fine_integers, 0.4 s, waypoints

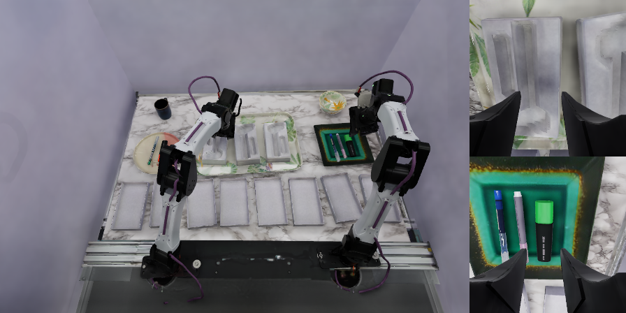R 446 -423 98, 40 1 -92, 2 -100 0, 39. L 480 115 84, 48 5 -87, -10 -99 -11, 48. Camera -151 58 962, 51 1 -86, -4 -100 -3
44622,-42332,9836,-30664,-288,-6446,3888,48031,11466,8391,-29561,1913,-7600,4829

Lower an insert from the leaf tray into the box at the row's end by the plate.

44624,-42335,9847,-30662,-286,-6467,3934,47642,11272,4791,-29535,1629,-7487,4821
